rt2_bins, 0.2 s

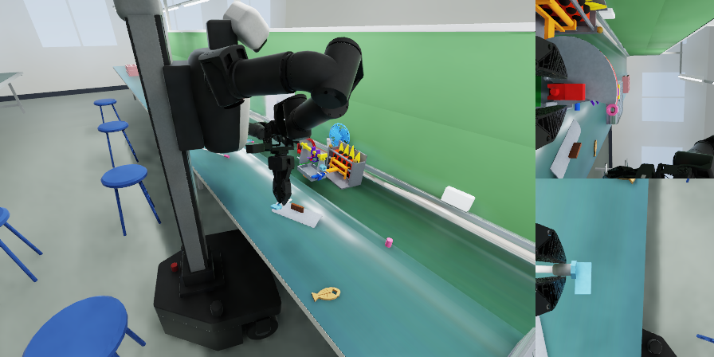R 159 -274 130, -6 -36 -93, -37 87 -32, 14. L 380 177 146, 17 -99 3, -99 -17 -1, 28. Camera -78 -940 647, 23 83 -51, 96 -27 0

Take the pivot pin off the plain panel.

0 132 127 122 130 128 142 255 128 128 128 128 128 128 178
